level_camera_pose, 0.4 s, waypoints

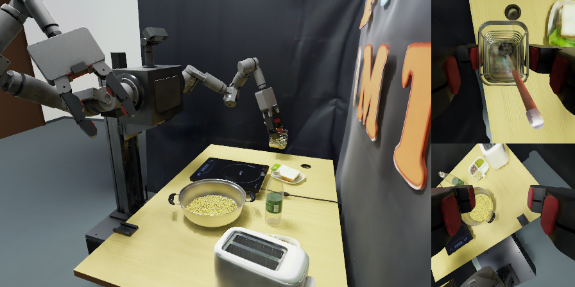R -317 220 797, 52 83 -20, -76 34 -56, 106. L 377 508 1524, 34 91 -22, -54 -1 -84, 60. Camera 652, 0 34 94, 100 0 0
R421555449552583480424534444106 L594627631534591478446499416060

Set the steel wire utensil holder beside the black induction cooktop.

L569625604529591472430500428048
